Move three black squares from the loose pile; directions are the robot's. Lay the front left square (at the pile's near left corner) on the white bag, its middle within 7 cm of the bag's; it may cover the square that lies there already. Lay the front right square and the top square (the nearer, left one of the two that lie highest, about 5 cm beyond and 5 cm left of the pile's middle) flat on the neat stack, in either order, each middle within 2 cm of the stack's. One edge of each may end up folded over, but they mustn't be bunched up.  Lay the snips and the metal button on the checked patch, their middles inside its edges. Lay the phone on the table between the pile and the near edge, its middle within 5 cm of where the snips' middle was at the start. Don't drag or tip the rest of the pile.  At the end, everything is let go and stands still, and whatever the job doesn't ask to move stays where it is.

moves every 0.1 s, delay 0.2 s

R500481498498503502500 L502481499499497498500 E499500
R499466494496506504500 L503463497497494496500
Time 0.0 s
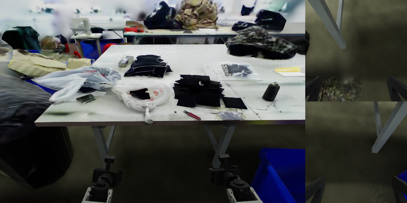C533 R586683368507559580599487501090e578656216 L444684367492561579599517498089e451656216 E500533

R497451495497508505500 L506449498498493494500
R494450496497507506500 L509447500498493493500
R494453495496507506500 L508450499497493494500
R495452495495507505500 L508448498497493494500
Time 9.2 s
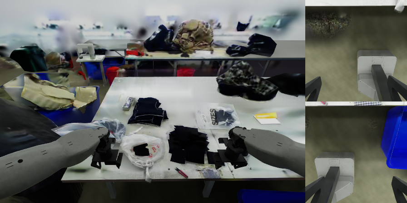C534 R590673362500600501600500500090e648589275 L446674363501600502600499498089e386589278 E500533

B519492500
B519491500
B519491500
B519491500
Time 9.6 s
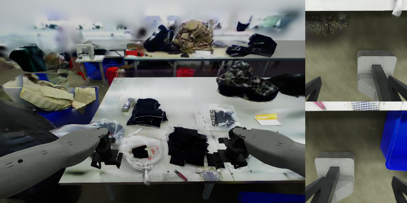C534 R587676361500600501600500499090e644591274 L443677363501600502600499497089e382592278 E500533

B519491500
B519492500
B519492500
B519492500
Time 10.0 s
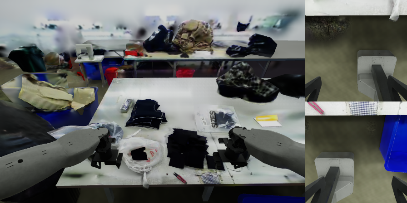C533 R591673360500600501600500500090e649588274 L448673362501600502600499498089e387588276 E500533

B519491500
B519491500
B519491500
B519491500
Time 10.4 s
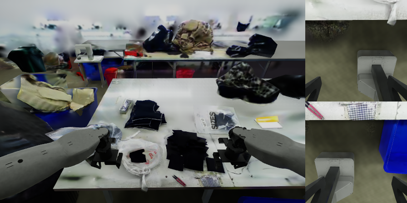C533 R591669359500600501600500500090e649584273 L448669361501600502600499498089e387585275 E500533

B519492500
B519492500
B519492500
B519491500
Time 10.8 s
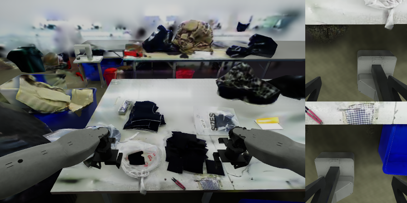C534 R589673360500600501600500500090e647588274 L445674361501600502600499499089e385589275 E500533

B519491500
B519491500
B519491500
B519492500
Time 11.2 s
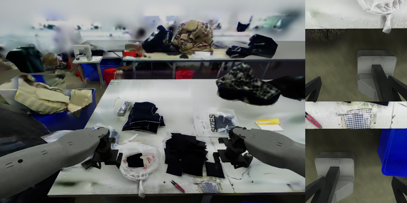C533 R593674364500600501600500500090e651590278 L449675365501600502600499498089e388590280 E500533

B519492500
B519492500
B519491500
B519491500
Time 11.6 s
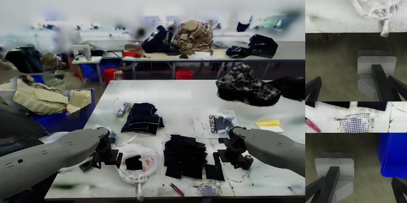C534 R591673359500600501600500500090e649588272 L447673361501600502600499498089e386589276 E500533

B519491500
B519491500
B519491500
B519492500
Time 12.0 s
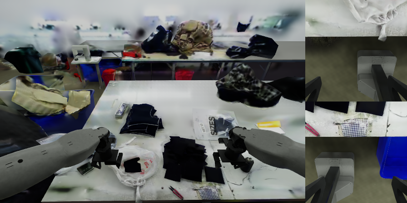C533 R590671361500600501600500501090e649587275 L446672360501600502600499499089e387587274 E500533

B519492500
B519492500
B519491500
B519491500
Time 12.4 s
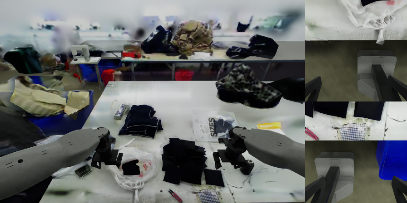C533 R589671363500600501600500500090e648586277 L446671364501600502600499499089e385587278 E500533

B519491500
B519491500
B519492500
B519492500
